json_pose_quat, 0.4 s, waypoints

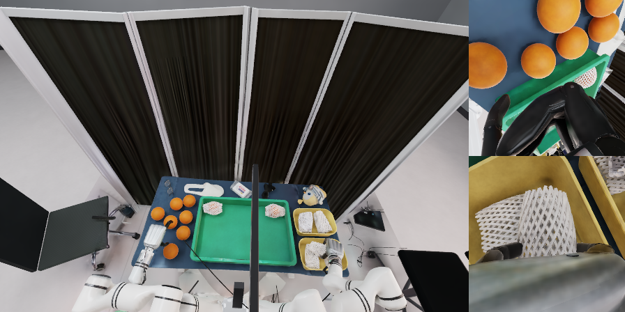R 324 -451 68, 15 34 -93, 91 -41 0, 55, tips -14 89 128, -23 135 140, -26 81 85, -45 81 83, -54 83 61. L 326 373 157, 41 -50 -76, 84 -10 53, 96, tips 16 69 138, 27 152 139, 27 81 82, 47 80 82, 56 81 61. Camera -63 30 1229, 67 3 -75, 7 -100 2
{"right": {"position": [0.324, -0.451, 0.068], "rotation": [0.101, -0.824, -0.534, -0.159], "gripper": 0.055, "thumb": [-0.014, 0.089, 0.128], "index": [-0.023, 0.135, 0.140], "middle": [-0.026, 0.081, 0.085], "ring": [-0.045, 0.081, 0.083], "little": [-0.054, 0.083, 0.061]}, "left": {"position": [0.326, 0.373, 0.157], "rotation": [0.348, 0.742, 0.573, 0.010], "gripper": 0.096, "thumb": [0.016, 0.069, 0.138], "index": [0.027, 0.152, 0.139], "middle": [0.027, 0.081, 0.082], "ring": [0.047, 0.080, 0.082], "little": [0.056, 0.081, 0.061]}}

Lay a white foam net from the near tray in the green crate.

{"right": {"position": [0.324, -0.448, 0.080], "rotation": [0.102, -0.824, -0.534, -0.159], "gripper": 0.010}}
